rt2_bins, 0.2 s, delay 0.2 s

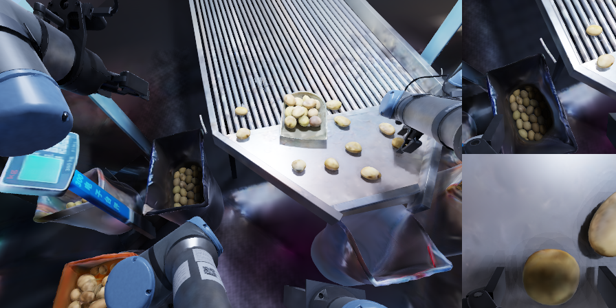R 593 -515 19, 0 0 -100, 97 -24 0, 80. L 370 306 418, 46 -2 -89, -1 -100 2, 87. Camera 67 -1 755, 47 14 -87, 16 -98 -7

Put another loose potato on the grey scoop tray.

0 128 128 129 128 128 128 140 128 128 128 128 128 128 0
